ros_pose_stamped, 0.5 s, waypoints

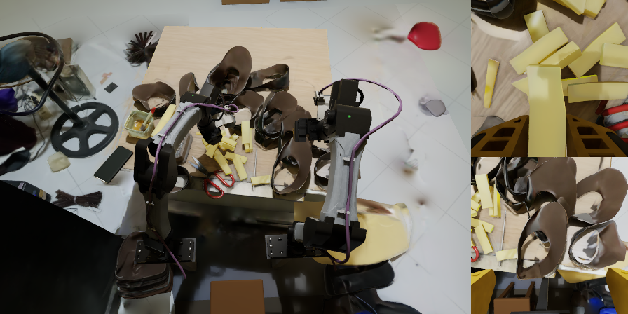R 276 -275 297, 46 1 -89, -2 -100 -2, 93. L 395 49 111, 11 -17 -98, -90 -43 -2, 26. Camera -145 -29 963, 47 0 -88, -4 -100 -2
right_pose: {position: {x: 0.2757, y: -0.2745, z: 0.2972}, orientation: {x: -0.972, y: 0.010, z: -0.234, w: 0.006}}
right_gripper: {position: 0.0930}
left_pose: {position: {x: 0.3948, y: 0.0492, z: 0.1108}, orientation: {x: 0.842, y: -0.530, z: 0.092, w: 0.045}}
left_gripper: {position: 0.0261}

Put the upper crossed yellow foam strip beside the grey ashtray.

right_pose: {position: {x: 0.2757, y: -0.2744, z: 0.2973}, orientation: {x: -0.972, y: 0.010, z: -0.234, w: 0.006}}
left_pose: {position: {x: 0.4542, y: 0.0853, z: 0.0981}, orientation: {x: 0.782, y: -0.618, z: 0.057, w: 0.056}}
left_gripper: {position: 0.0216}
